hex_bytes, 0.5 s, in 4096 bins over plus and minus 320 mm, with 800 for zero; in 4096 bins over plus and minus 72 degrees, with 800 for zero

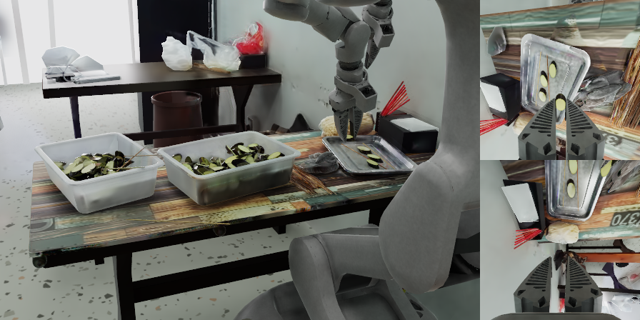R 381 279 1579, -4 84 54, -97 9 -21, 39. L 314 446 1367, 13 92 37, -89 28 -37, 23. Camera 534, 0 36 93, 100 0 0

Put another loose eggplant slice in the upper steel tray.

800800800800800800AA08527EF90D8097F5817BF6
